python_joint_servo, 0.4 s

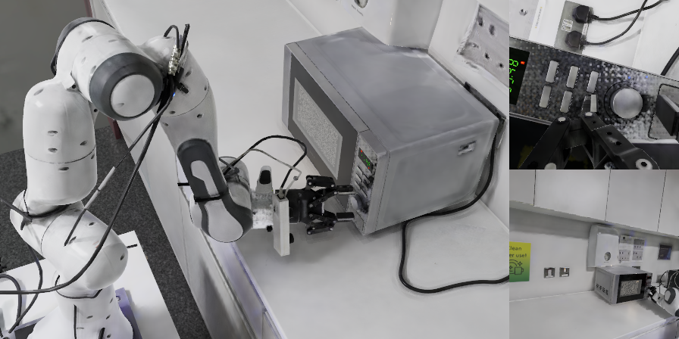R joints 25 10 -16 -153 -149 105 70, 573 -42 88, 93 -36 2, -8 -25 -97, 60. Camera 1 -807 1080, 30 66 -69, 91 -41 0
arm.servo_j([0.433, 0.168, -0.283, -2.674, -2.596, 1.841, 1.215])
arm.gripper.move(0.060)

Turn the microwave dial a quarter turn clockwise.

arm.servo_j([0.426, 0.170, -0.282, -2.669, -2.600, 1.848, 1.215])
arm.gripper.move(0.061)
